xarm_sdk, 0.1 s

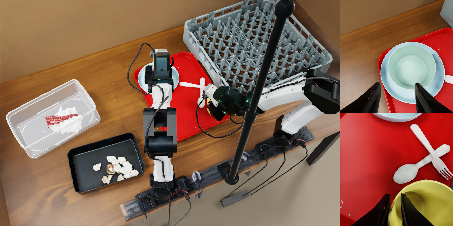R 250 -60 79, 66 24 -71, 45 -89 12, 11. L 429 99 179, 77 -15 -62, -31 -93 -17, 41. Camera -374 388 1282, 47 -20 -86, -41 -91 0
right.set_servo_cartesian([249.7, -60.3, 79.1, 170.3, -43.7, 33.4])
right.set_gripper_position(101)
left.set_servo_cartesian([428.6, 99.0, 179.3, -164.7, -50.1, -30.3])
left.set_gripper_position(362)

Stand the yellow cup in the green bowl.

right.set_servo_cartesian([248.9, -62.0, 76.3, 170.7, -43.5, 33.2])
right.set_gripper_position(0)
left.set_servo_cartesian([396.7, 159.4, 200.2, -169.4, -55.4, -31.6])
left.set_gripper_position(454)
